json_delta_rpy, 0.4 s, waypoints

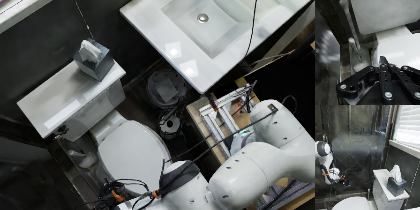R 601 -186 -152, 10 -81 -58, -99 -3 -13, 0. Camera 374 -91 1040, -13 -25 -96, -88 48 0

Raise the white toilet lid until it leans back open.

{"arm": {"position": {"x": -47.5, "y": 124.3, "z": -98.8}, "rotation": {"roll": 9.0, "pitch": -8.4, "yaw": -12.7}}}
